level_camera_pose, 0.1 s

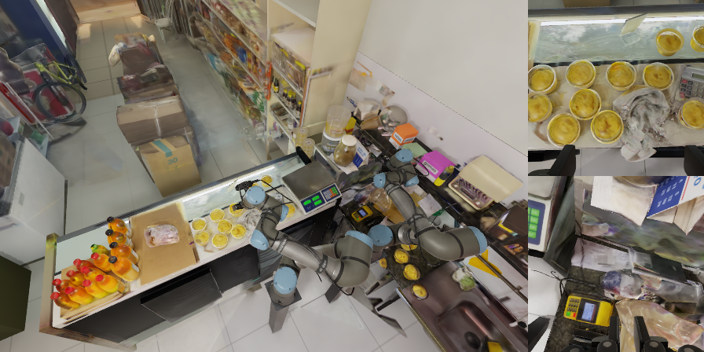R 735 1226 1026, -2 93 37, 74 -24 63, 15. L -97 1104 717, -20 88 43, 91 1 41, 88. Camera 1529, 0 77 64, 100 0 0
R684806507498593537574476563015 L476776429480588543591501541088

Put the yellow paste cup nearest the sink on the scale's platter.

R696816502501594534566474570015
